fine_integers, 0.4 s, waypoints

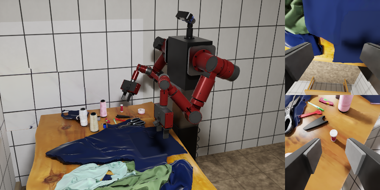R 374 -290 96, 50 29 -81, 50 -87 0, 42. L 379 438 162, 1 0 -100, 1 -100 0, 78. Camera 945 1678 875, -32 -88 -34, -94 34 0
37353,-29005,9558,-27517,-7388,-8821,4176,37903,43765,16231,31388,170,193,7761

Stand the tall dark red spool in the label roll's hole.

40884,-27093,5499,-27538,-7385,-8703,4146,37902,43766,16231,31388,170,192,7757
